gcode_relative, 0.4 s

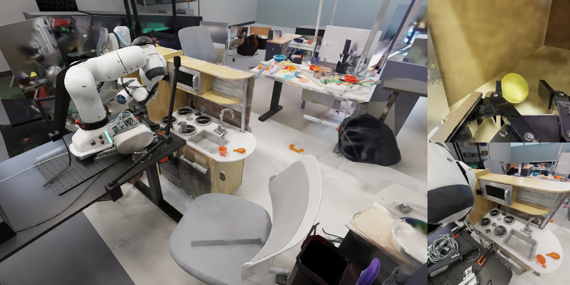R 507 446 211, 75 64 -16, 65 -76 2, 54. Camera -317 -1081 903, 60 54 -60, 67 -74 1

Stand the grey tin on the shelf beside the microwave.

G91 G1 X-0.9 Y-0.6 Z0.9 A0.0 B0.0 C0.0 S54.0
